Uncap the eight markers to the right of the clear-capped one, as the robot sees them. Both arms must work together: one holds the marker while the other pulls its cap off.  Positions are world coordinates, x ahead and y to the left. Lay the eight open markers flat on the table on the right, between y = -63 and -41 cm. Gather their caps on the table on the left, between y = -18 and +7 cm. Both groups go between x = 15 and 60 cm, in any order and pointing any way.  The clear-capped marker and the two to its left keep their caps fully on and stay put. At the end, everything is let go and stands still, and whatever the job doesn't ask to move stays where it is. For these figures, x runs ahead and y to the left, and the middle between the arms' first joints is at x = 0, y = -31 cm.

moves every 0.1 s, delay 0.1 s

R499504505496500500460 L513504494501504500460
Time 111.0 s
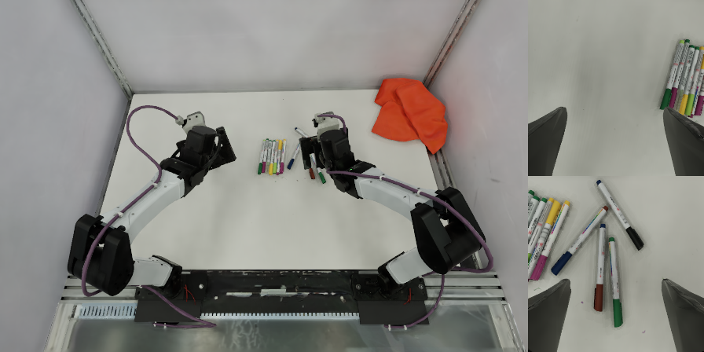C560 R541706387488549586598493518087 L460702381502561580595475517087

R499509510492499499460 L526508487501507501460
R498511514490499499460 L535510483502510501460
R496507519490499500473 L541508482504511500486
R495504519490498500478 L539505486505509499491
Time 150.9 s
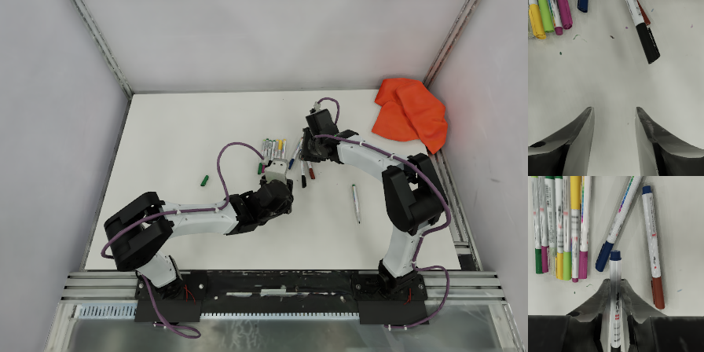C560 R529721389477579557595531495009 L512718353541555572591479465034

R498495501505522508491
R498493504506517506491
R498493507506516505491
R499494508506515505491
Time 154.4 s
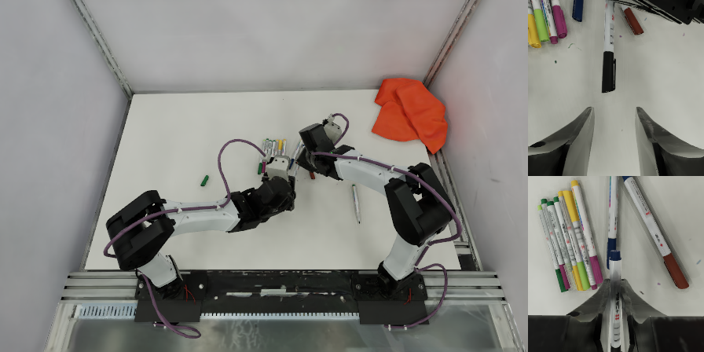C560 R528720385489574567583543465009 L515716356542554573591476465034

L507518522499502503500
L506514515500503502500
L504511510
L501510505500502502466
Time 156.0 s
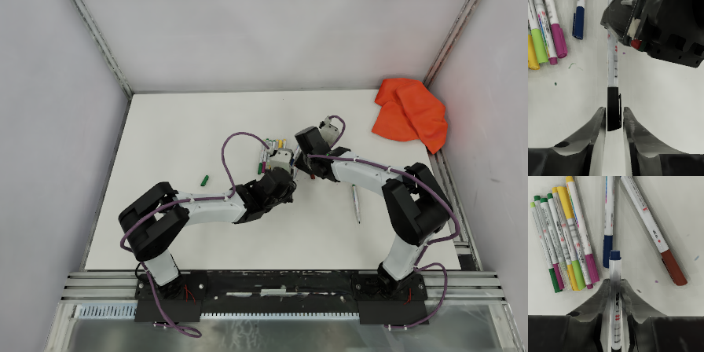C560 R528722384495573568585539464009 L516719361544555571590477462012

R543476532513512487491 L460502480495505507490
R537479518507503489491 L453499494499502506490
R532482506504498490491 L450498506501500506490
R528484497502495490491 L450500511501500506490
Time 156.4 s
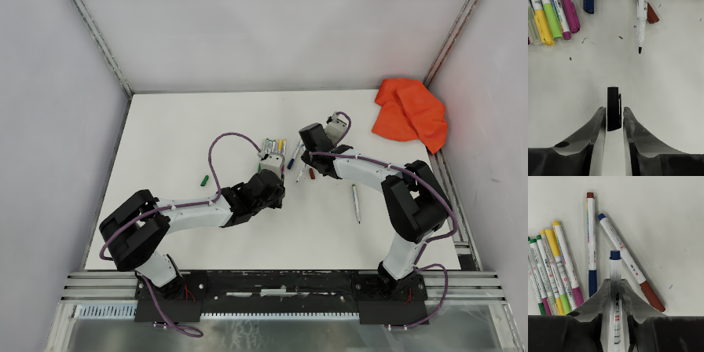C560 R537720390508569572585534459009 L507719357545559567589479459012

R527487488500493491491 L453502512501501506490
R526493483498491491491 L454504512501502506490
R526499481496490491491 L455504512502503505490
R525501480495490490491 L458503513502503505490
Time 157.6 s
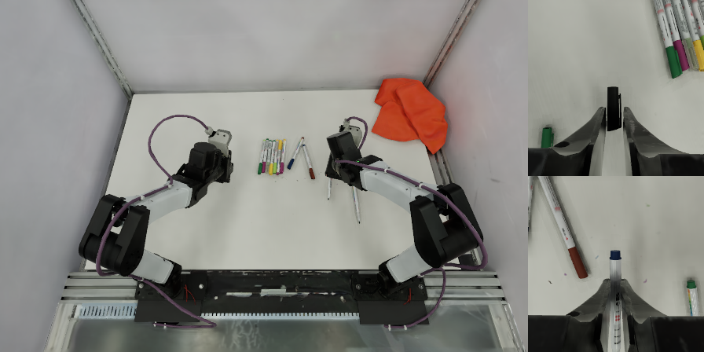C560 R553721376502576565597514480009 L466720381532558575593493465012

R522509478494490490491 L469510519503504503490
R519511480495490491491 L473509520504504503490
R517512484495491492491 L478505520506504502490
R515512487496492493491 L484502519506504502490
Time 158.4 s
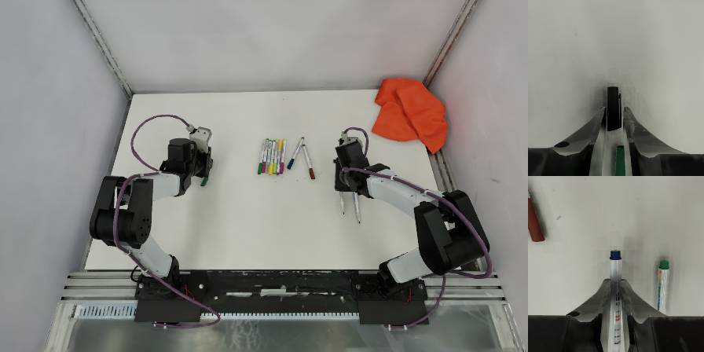C560 R559728367500583556600503495009 L448730391529559575594499465012

R510509497501499497491 L502500505504503499490
R509508499 L501501505503502499490
R509507501503500498491 L501501504503502499490
R508506502503500499491 L500503502
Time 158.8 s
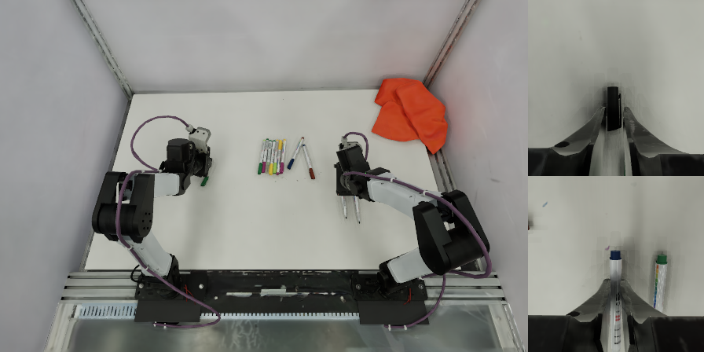C560 R560732364500584555600501497009 L447732393530558576593499464012

R508505503503500499491 L500503502
R507502504503500498491
R506500504502500498491 L502501498
R505500504 L502501496
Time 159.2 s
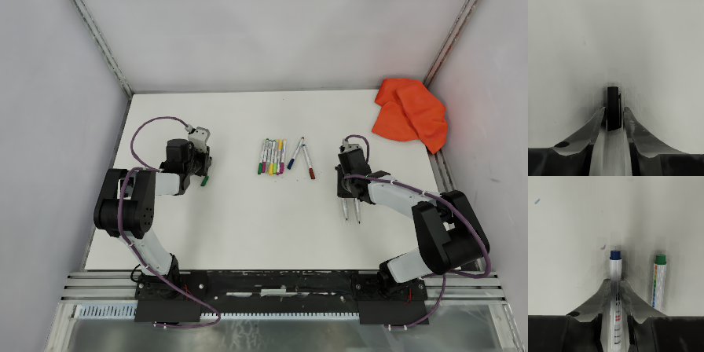C560 R561733364500583555600502497009 L447732395530556577593500464012

R506500503 L502501495
R506500503 L503501495
R505500503 L502501495
R504501502 L502501495
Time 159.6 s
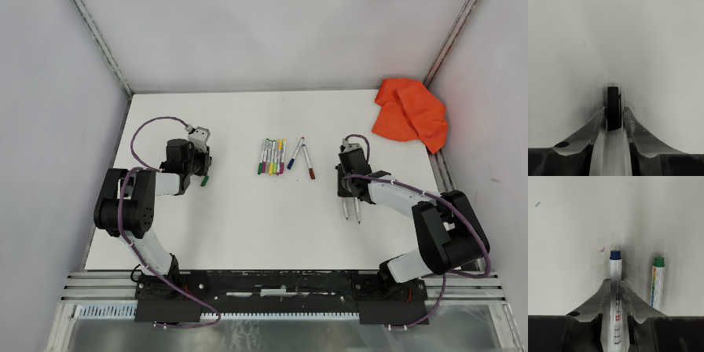C560 R561733365500583556600502498009 L447732395530556577593500463012

R503501501 L502501495
R503501500 L501501496
R503501499 L501501496
R503502499 L501501496
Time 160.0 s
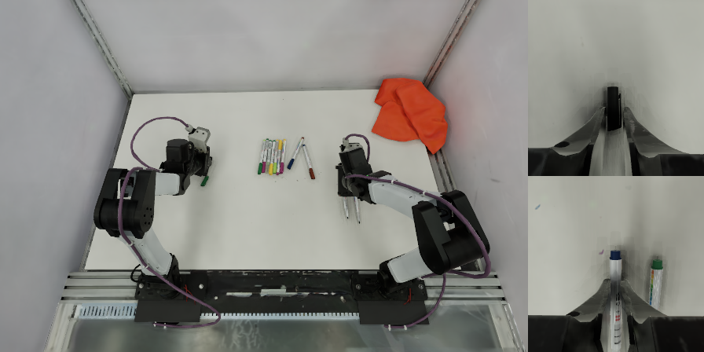C560 R562733365500582557600501498009 L447732395531556577593499463012

R503501499 L501501496
L500501496
L500501496
L500501497
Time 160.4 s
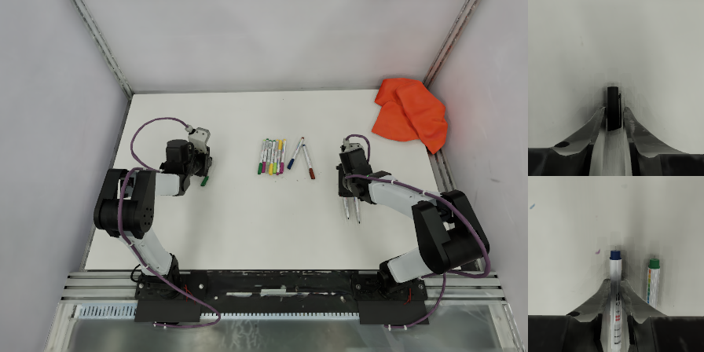C560 R562733365501582557600500497009 L447732394531555577593500463012

L500501498
hold
hold
R500500500500500500514 L500501499499500500514
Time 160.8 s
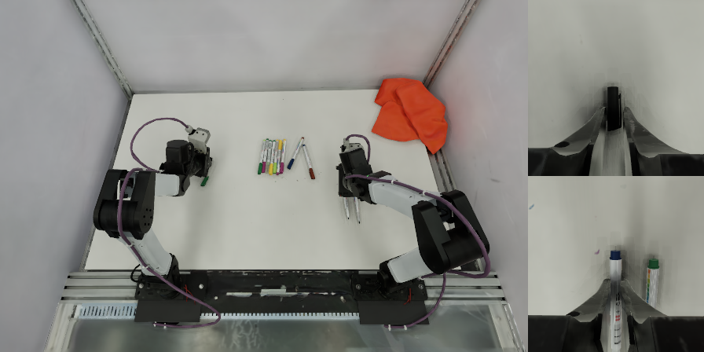C560 R562733365501582557600500497009 L447732394531556577593499463012

R499500500500500500513 L500501500499500500511
R500500500500500500512 L500501500500500500510
L500498503
L500496505
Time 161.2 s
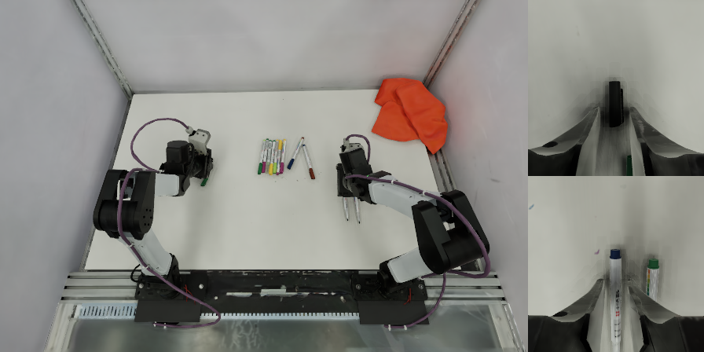C560 R562733365502582557600500497021 L447734392531558575593499463023

L500496505
L500496505
R499477500 L500473504
R499453500 L500450503
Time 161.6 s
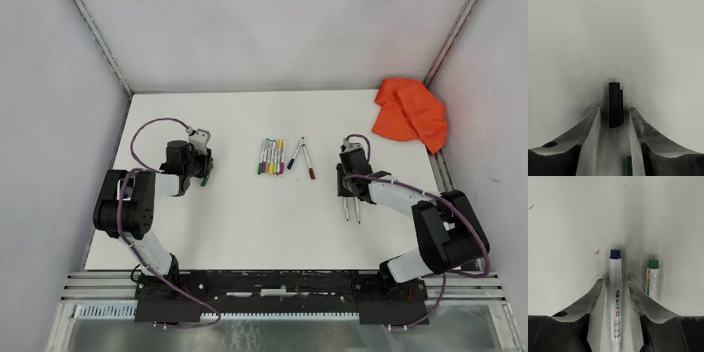C560 R563733365502583556600500497021 L447733393531557576593499463023

R494450508 L513448496501500499500
R486452521502498501500 L527453493501500498500
R485470521 L534475485498499497500
R484489518496497499500 L540497477493498497512
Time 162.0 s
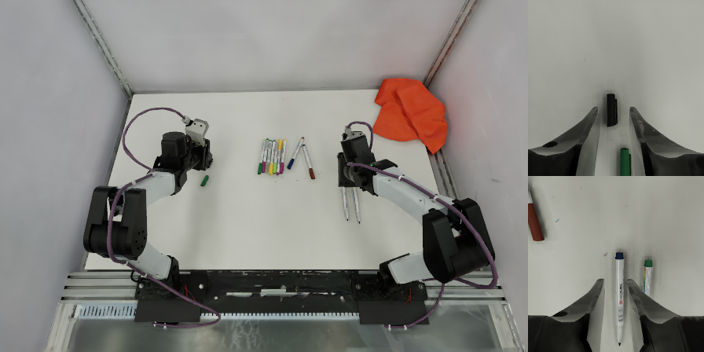C560 R561721369501581558600501497021 L451718392533552578592500461023

R481496518495496499500 L537502477493496496512
R478494522497496500500 L534501477495495496509
R477492526498496501500 L534501476495494496500
R476492527499496501500 L534502476496494497500
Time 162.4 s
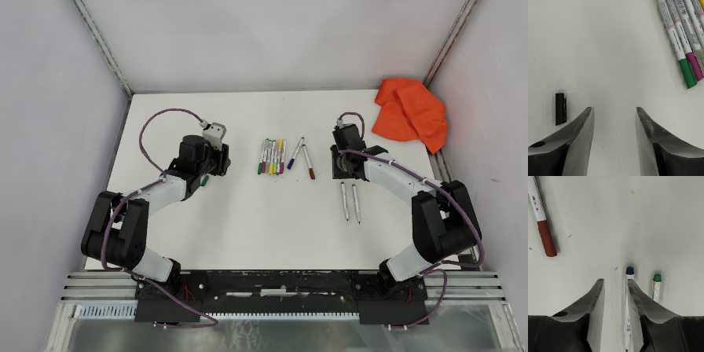C560 R557721375502584554600499499021 L465717385538554575591495458034

R476493526499495502500 L534501477496494497500
R475494525499495502500 L533502478496493497500
R474495525499494502500 L532502478496493496500
R473494525499494502500 L531502479497493496500
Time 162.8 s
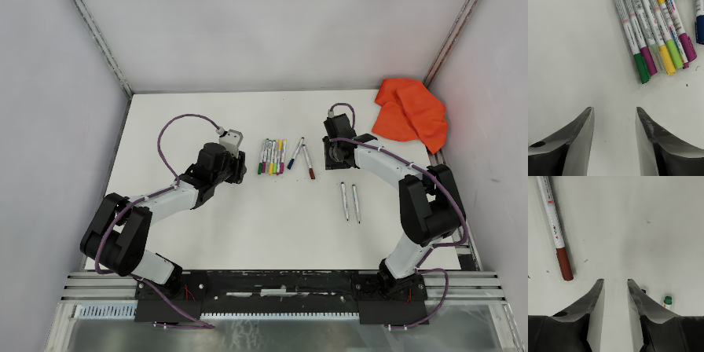C560 R553722383501585553600498501021 L478718378540555573590491457034

R472496525498494502500 L532502480497493496500
R472497524498494502500 L533503480497492497500
R472498524498494502500 L533504481497492497500
R472499522497493503500 L534505483497492497500
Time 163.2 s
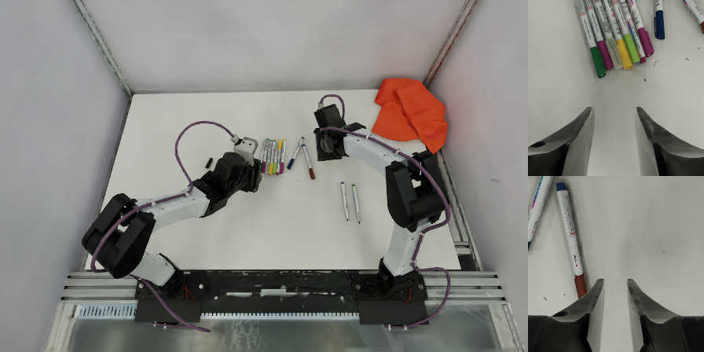C560 R547723391500586552600497504021 L490717370543555572589487457034

R472500522497493503500 L534504486497492497500
R474500520497494503500 L534501489499492497500
R478499514498495503500 L525498495500493497500
R480500509498495502500 L521498497500493498500
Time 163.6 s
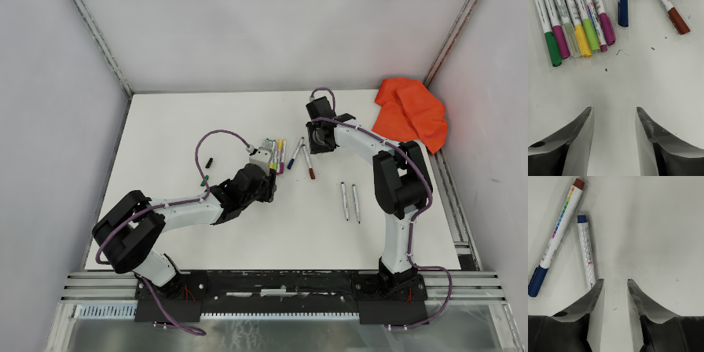C560 R542725399498587550600498507021 L501720362543556571589484458034

R482500507498495503500 L517499499500493498500
R482500508499495503500 L519498499500494498500
R483500508499495503500 L518499498500495498500
R484499506499495503500 L515499499500495499500
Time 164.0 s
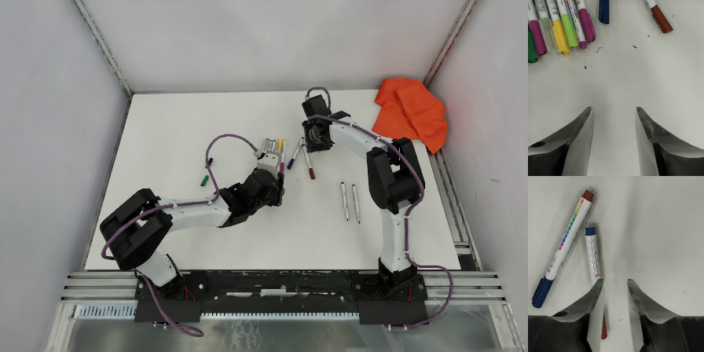C560 R540727401498587549600498509021 L507720360543556571590481460034

R484497507500496503500 L512499501501495499500
R484496506500496503500 L512499501501495499500
R484496506500496503500 L511499501501495499500
R484496506500496503500 L512498502501495499500
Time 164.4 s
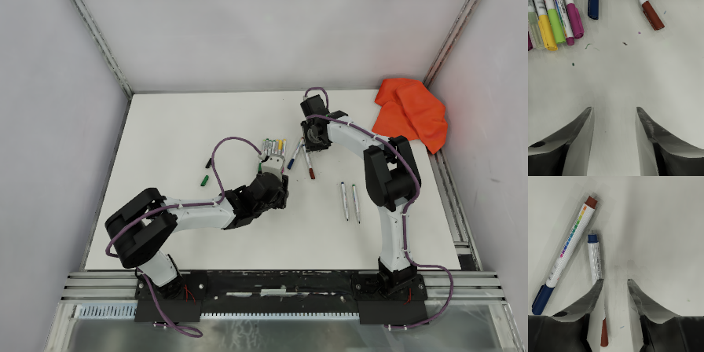C560 R539729403498588548599497510021 L510721358543556571590481460034

R484496505499496503500 L512496502501495499500
R486495503499496503500 L510495504501496499500
R486494502499496503500 L506496504501496499500
R487494501500497503500 L504498505501496500500
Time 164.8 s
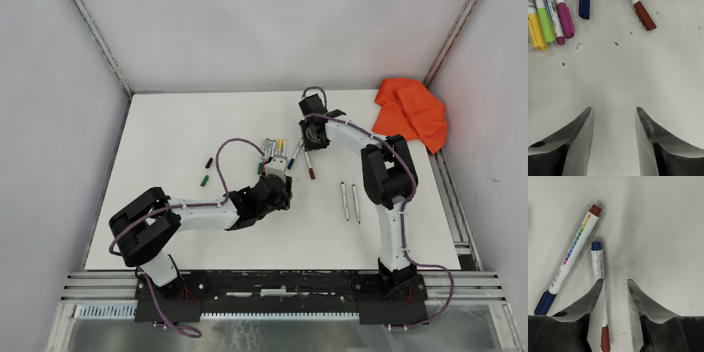C560 R539730404497588548599497511021 L512721357544556571590479461034

R487493501500497503500 L503499505501496500500
R487493501500497503500 L503499505501496500500
R489494501500497503500 L503498504501496500500
R493497500 L503498504501497500500
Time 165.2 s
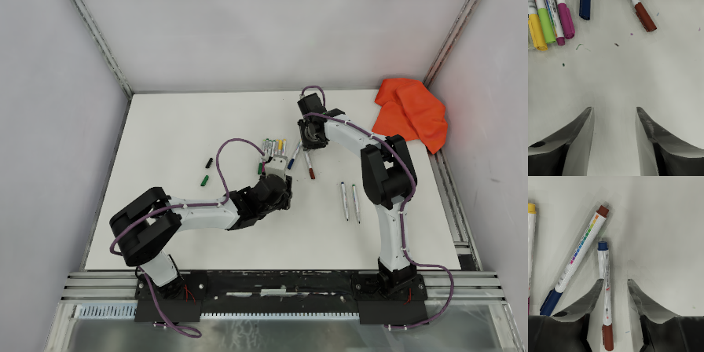C560 R537729404495588548599499512021 L512721357543556571590479462034

R498500499 L502498502
hold
hold
hold
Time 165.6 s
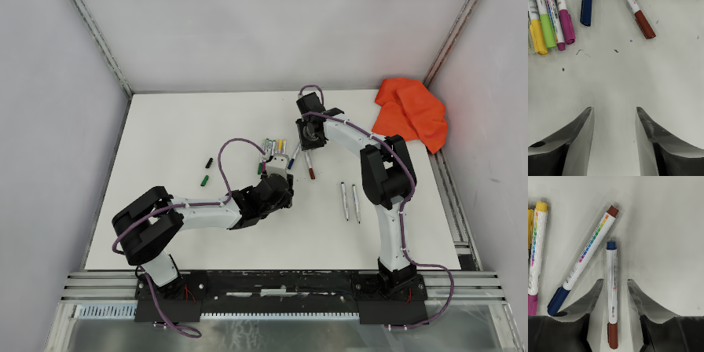C560 R535728404494588547599500514021 L513720358541554573591479464034

hold
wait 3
R498504501
R496508502
R494510502
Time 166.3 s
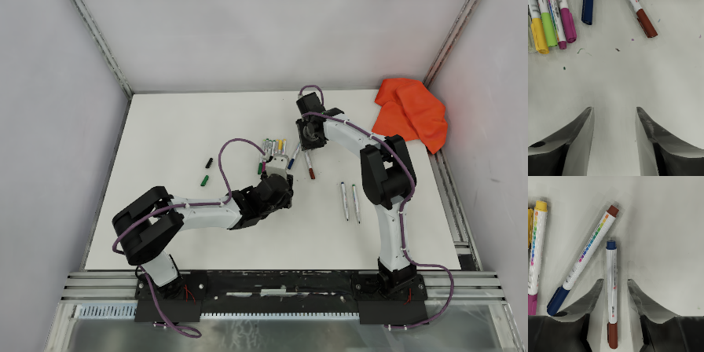C560 R535729404494588547599500514021 L513721358541555573591480464034

R494511502
R494509502
R495505503
R497506502
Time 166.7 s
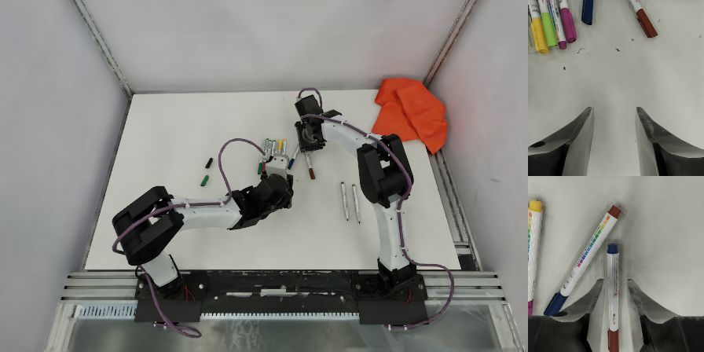C560 R535732404494589546599500514021 L513721358541555573591480464034

R499508500
R500510499
R501512498
R501513496
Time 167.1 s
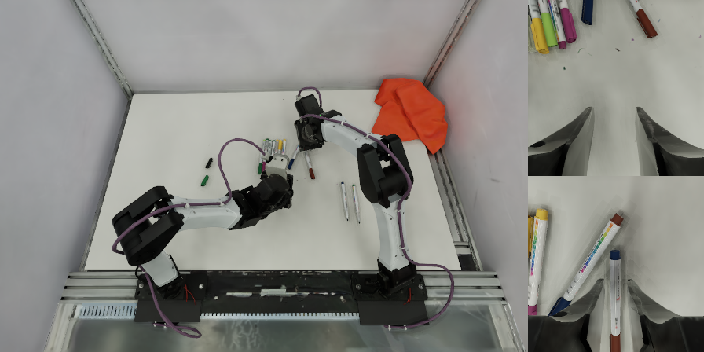C560 R534731405493587548599500514021 L513721358541555573591480464034

R502513495
R502512494
R502511494
R502511494
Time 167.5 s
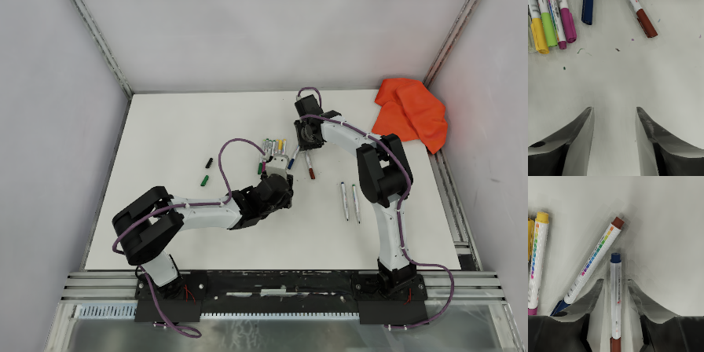C560 R534732406493587549599500514021 L513721358541555573591480464034

R502511494
R502509494
R501505497
hold
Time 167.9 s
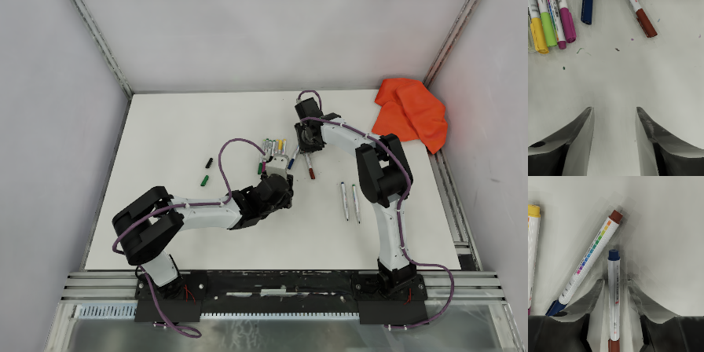C560 R535734404493588547599500514021 L513721358541555573591479464034

hold
hold
hold
hold
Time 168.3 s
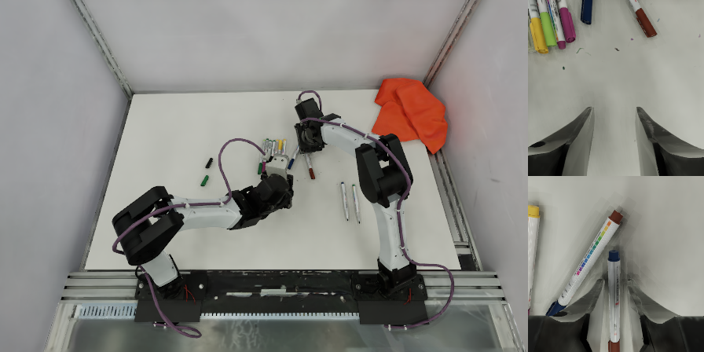C560 R535734405493588548599500514021 L513721358541555573591479464034

hold
R500500499500500500479
R500500499500500500479
R500500499500500500487
R500500499500500500491
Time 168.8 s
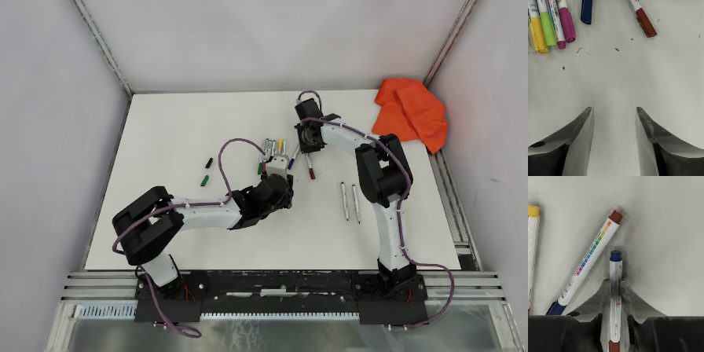C560 R535734404493588548599500514009 L513721358541555573591479464034

R500499500500500500491
R500499499500500500491
R500479499
R500458499
R498451494500505504491
R495444492502510509491
R492449489504516515491
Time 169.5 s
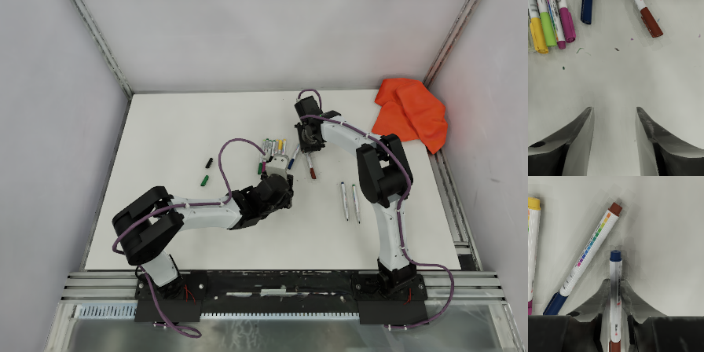C560 R535731403494589545599500513009 L513721358541555573591479464034

R490456487505519518491
R489469482504521520491
R487478483504522521491
R488481491505517517491
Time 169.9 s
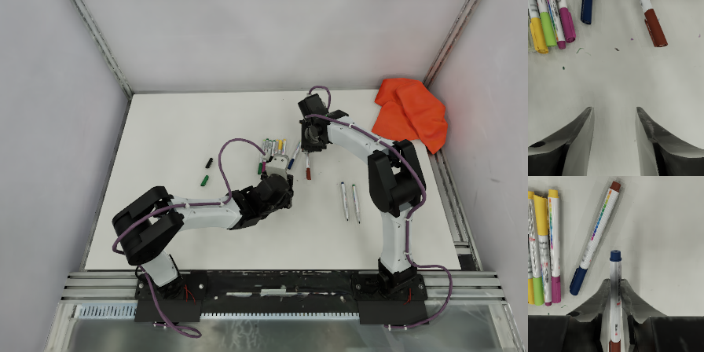C560 R534724397492587548599512495009 L513721358541555573591479464034

R487479496506516516491
R487477501507515516491
R489478499507515515491
R491478501507512513491
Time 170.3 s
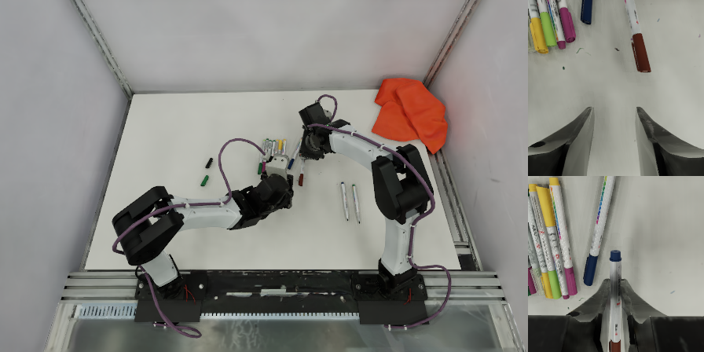C560 R531725392489586549595523480009 L513721358541555573591479464034

R492479502507511512491
R492480503507510511491
R493482502506511512491
R493483501506511512491
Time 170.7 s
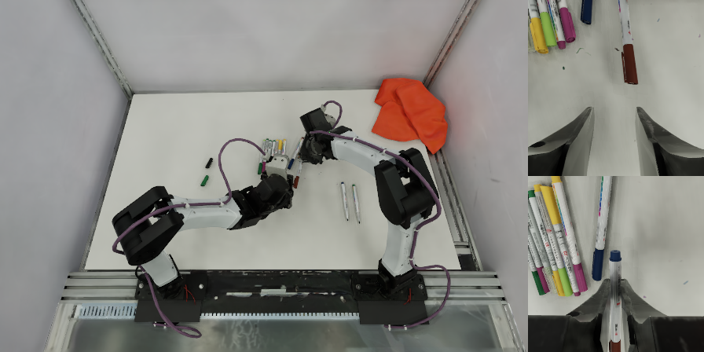C560 R530725390487585552591531472009 L513721358541555573591479464034

R494482503506510510491
R494480506507507508491
R495479508507504506491
R497479509507503504491
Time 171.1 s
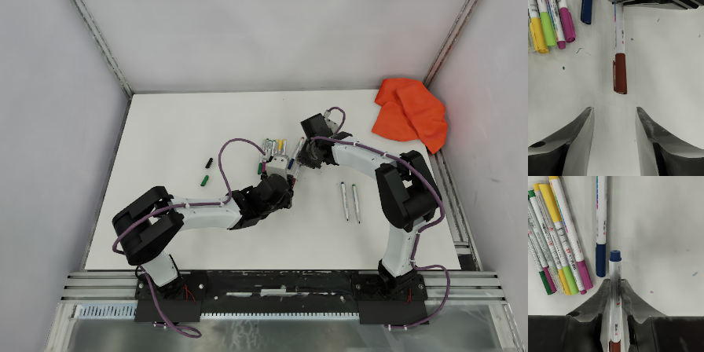C560 R529726388486584553586537465009 L513721358541555573591479464034

R499480508506502503491
R499480507505502502491
R499482507505501502491
R500487506504501501491
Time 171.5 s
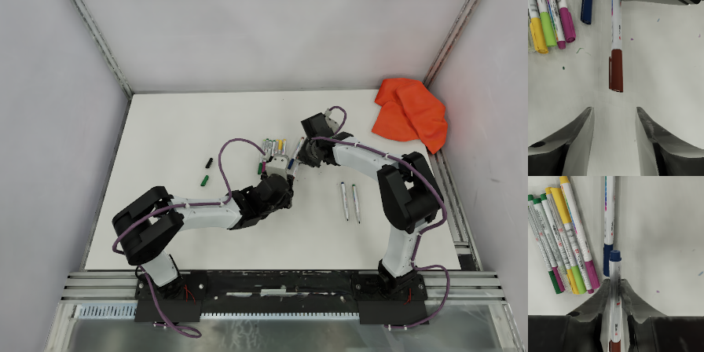C560 R528723389484582556584540465009 L513721358541555573591479464034

R500494505
R501498504
R501499503
R500499502
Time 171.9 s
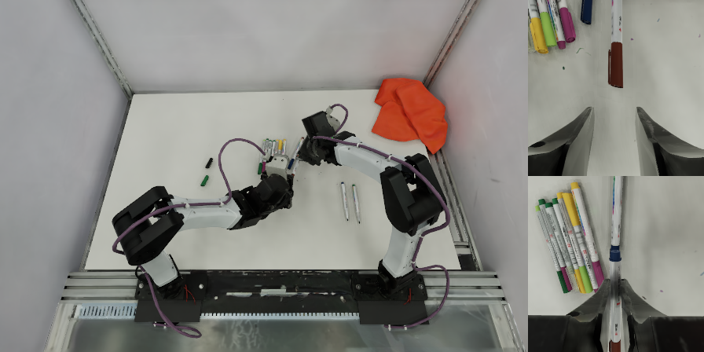C560 R528721389484580558584542465009 L513721358541555573591479464034

R500499502
R500499502
R499499502
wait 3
R501502500
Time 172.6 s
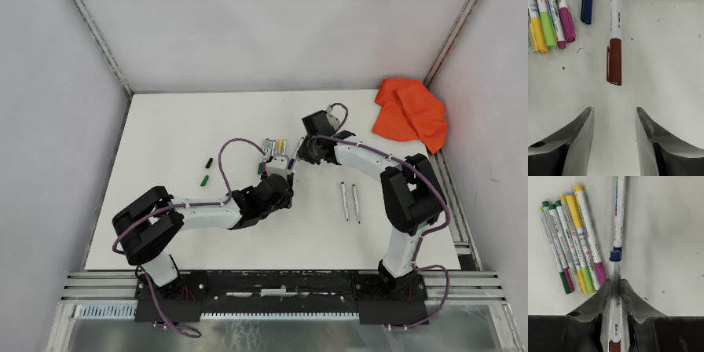C560 R527720390484580559584542465009 L513721358541555573591479464034

R501503499
R501503499
R501503499
R501503499
R501503499
R501503499
R500503499
R500503499 L505499514
R500503499 L510499528
R501503499 L511497529
R501503499 L509494530
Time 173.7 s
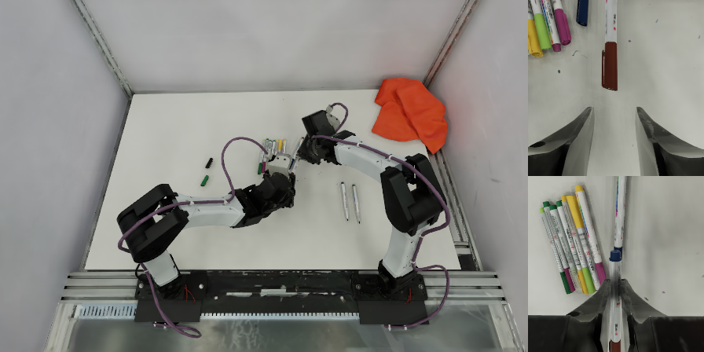C560 R527720390484579559584542465009 L515722361541556572591479464034

R500502499 L506493524
R500502499 L505494518
R500502499 L503496512
R501502499 L500497507501501501466
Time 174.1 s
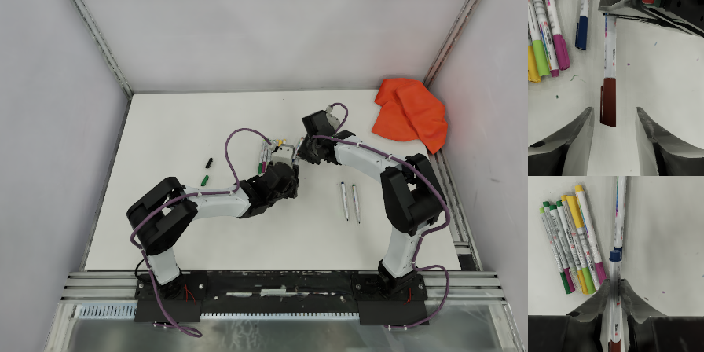C560 R527720390484579559584542465009 L517721366541555572591478464034

R501502499 L500496506501500501466
L500496506501500501479
L500495507501500500488
L500495506501500500488
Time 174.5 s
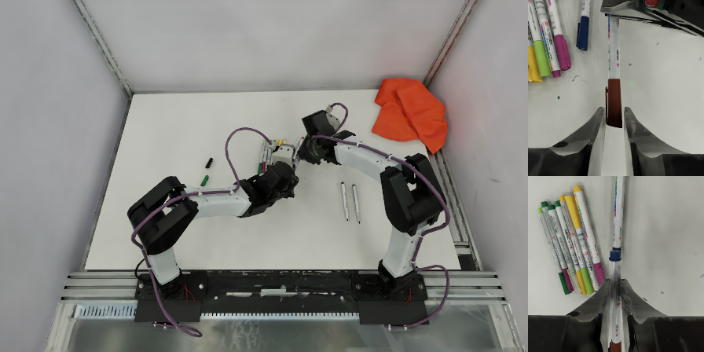C560 R528720390485580558584542465009 L517722367541556572591479464013

L500495505501500500488
R504499505502503498491 L498495498500501500490
R508496510505506496491 L496496491499502501490
R514493517509510493491 L492496482498503501490
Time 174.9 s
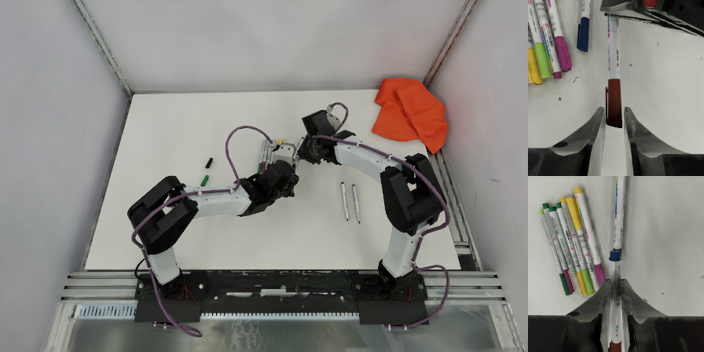C560 R528720390485579559584542465009 L517721367541556572591480463013

R520489525513513490491 L488496472496505502490
R525486530516516488491 L485496467495505503490
R528483536519518487491 L483498462494506504490
R539483533517515485491 L474499474495505505490
